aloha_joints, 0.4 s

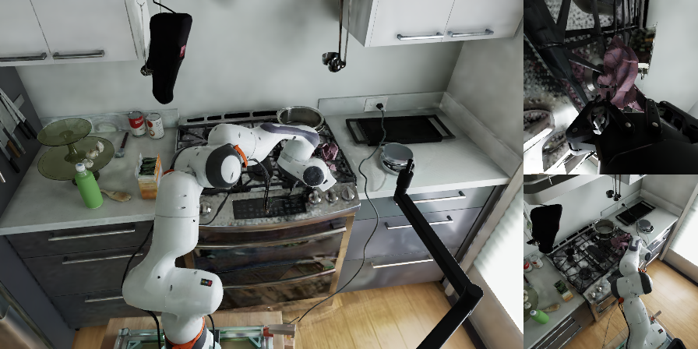R joints -8 37 -35 -97 116 146 -23, 667 -475 110, 84 -20 -50, 49 -11 87, 61. Camera -508 -210 1044, 76 -2 -65, -2 -100 0
[-0.142, 0.651, -0.617, -1.696, 2.026, 2.542, -0.395, 0.70]

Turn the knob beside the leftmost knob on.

[-0.094, 0.386, -0.643, -1.954, 1.887, 2.541, -0.527, 0.69]
